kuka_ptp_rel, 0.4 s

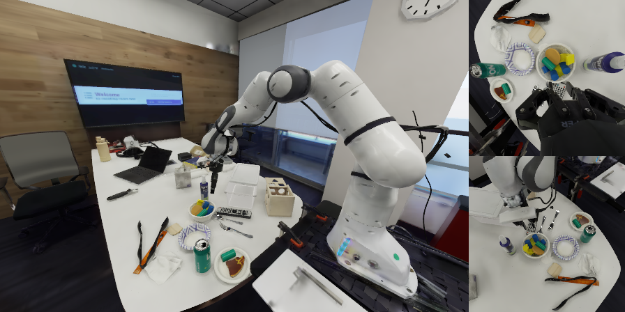R joints 14 42 -5 -103 27 140 114, 627 142 164, -5 25 -97, 80 -57 -19, 42. Camera -32 574 650, 70 -63 -34, -66 -75 2

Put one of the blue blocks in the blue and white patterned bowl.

PTP_REL {A1 0.18, A2 0.47, A3 0.12, A4 0.01, A5 -0.12, A6 0.51, A7 0.07}
GRIP(42.3)
